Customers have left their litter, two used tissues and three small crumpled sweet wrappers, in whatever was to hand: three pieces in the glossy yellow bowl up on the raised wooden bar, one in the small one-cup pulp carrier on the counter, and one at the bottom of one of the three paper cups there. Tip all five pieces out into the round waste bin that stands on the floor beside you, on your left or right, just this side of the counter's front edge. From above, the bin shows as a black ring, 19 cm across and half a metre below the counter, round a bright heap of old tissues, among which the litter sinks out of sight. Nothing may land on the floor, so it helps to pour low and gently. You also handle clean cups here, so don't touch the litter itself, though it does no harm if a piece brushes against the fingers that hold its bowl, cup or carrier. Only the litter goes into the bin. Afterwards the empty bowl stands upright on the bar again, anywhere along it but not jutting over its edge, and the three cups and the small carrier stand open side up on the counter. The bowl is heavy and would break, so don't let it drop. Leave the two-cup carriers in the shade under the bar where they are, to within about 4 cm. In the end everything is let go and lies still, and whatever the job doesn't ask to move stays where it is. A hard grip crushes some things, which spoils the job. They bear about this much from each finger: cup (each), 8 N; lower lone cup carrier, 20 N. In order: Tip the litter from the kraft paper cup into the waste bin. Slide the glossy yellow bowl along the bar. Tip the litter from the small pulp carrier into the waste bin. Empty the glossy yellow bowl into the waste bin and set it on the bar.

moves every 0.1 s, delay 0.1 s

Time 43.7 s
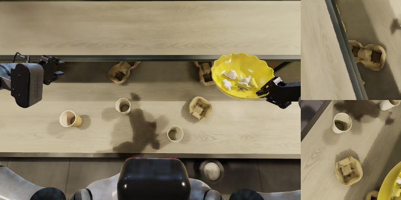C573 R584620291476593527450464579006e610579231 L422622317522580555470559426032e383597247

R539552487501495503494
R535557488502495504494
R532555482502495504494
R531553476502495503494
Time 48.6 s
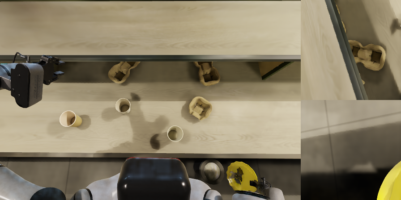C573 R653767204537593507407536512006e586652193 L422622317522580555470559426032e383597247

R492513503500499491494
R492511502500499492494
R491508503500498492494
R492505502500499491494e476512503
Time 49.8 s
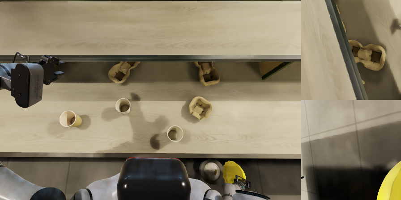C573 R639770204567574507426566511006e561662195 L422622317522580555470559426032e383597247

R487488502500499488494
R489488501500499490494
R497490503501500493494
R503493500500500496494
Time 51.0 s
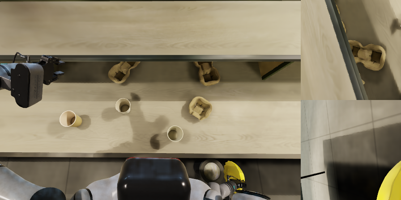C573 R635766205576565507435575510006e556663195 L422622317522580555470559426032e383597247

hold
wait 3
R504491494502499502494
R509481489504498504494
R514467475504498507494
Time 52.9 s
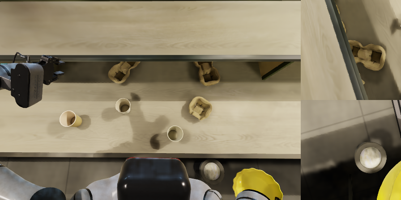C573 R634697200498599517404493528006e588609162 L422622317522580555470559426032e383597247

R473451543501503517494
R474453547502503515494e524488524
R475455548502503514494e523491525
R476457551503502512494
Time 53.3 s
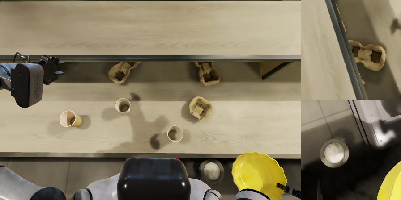C573 R624678218477595520411471535006e600600172 L422622317522580555470559426032e383597247

R477458552503502510494
R478459553504502509494
R478460554504502509494
R479461555504502508494
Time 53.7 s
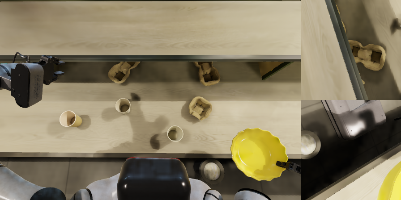C573 R615659243464589527420456539006e609595184 L422622317522580555470559426032e383597247

R479462556504502507494e514495534
R478463556504502506494e512496534
R477463557505503506494
R476465558504505506494
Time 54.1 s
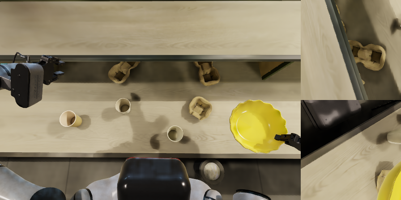C573 R609647263459585533426448542006e613592196 L422622317522580555470559426032e383597247

R475466559504505505494
R473467559504506504494
R471469559504508504494
R468472559503509504494e500496534
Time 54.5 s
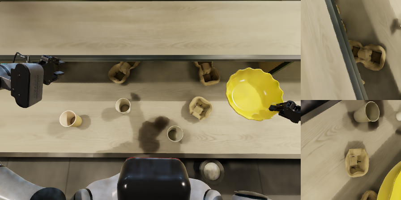C573 R599634290459581542437441550006e615587211 L422622317522580555470559426032e383597247

R466473559503510504494e498497536
R464476560503511503494
R463479558502513502494
R460481557502514501494
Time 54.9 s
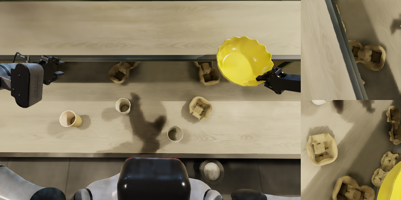C573 R589628312463579549450439561006e613585224 L422622317522580555470559426032e383597247

R458483557502515501494
R455486557501515501494
R452488556500515501494e467498560
R455494550500513500494
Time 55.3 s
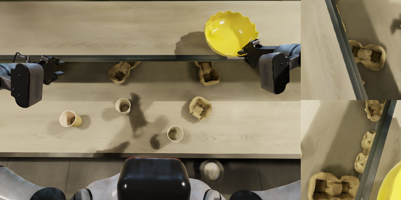C573 R573623338479579557472439574006e605581244 L422622317522580555470559426032e383597247

R458504541499511500494
R474518524498507500494
R485526511
R496524503
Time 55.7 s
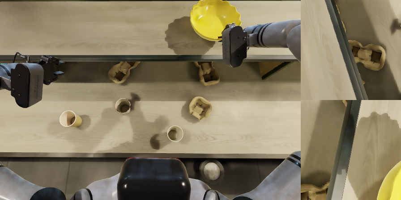C573 R562628349485580558480440578006e596582258 L422622317522580555470559426032e383597247

R500516501
R500505501
R500503499
R500502499
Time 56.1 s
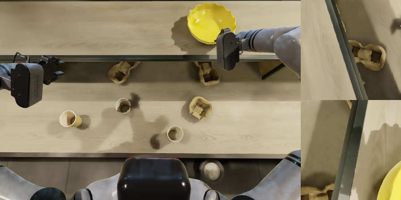C573 R562633350485580558480440577006e596585258 L422622317522580555470559426032e383597247

R501502499
R501502498
R500502498
R500502498
R500502499
R500502499
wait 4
R500501499500501500526
R500501499500501500526
R502500500500500499520
R501498502501500499505
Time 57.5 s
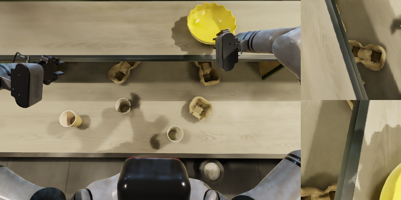C573 R562634349485581557481441578031e596585258 L422622317522580555470559426032e383597247

R500498502
R498497501
R500498500
R502489495
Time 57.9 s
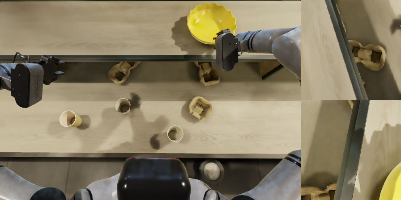C573 R562634350486580558480441578031e597585258 L422622317522580555470559426032e383597247

R504479489
R504469482
R505464477
R505472461
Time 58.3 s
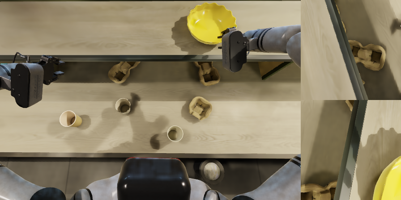C573 R563623343486580558480440578031e599580252 L422622317522580555470559426032e383597247

R504483446
R508500444
R508509450e520495457
R506512464e514499469
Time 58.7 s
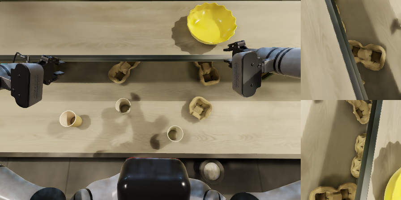C573 R562619322484579559480439577031e605575239 L422622317522580555470559426032e383597247

R506512476
R504506489
R503503497
hold
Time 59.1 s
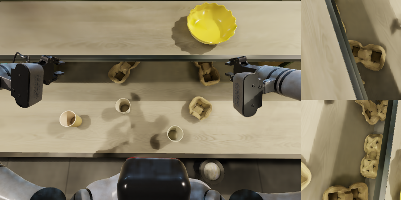C573 R563622316486580558480440578031e608574231 L422622317522580555470559426032e383597247

hold
hold
hold
hold
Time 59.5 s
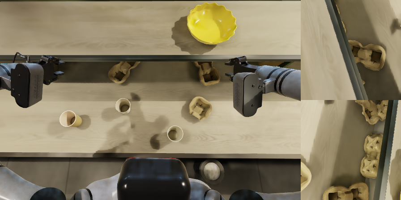C573 R563622316486580558480440578031e608574231 L422622317522580555470559426032e383597247

hold
hold
hold
hold
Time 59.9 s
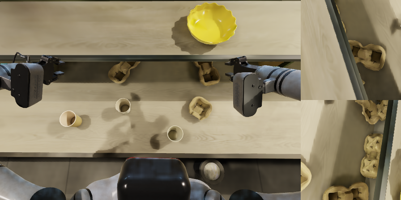C573 R563622316486580558480440578031e608574231 L422622317522580555470559426032e383597247

hold
hold
hold
hold
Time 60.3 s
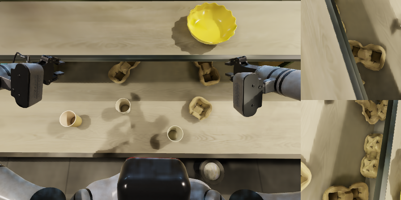C573 R563622316486580558480440578031e608574231 L422622317522580555470559426032e383597247

done
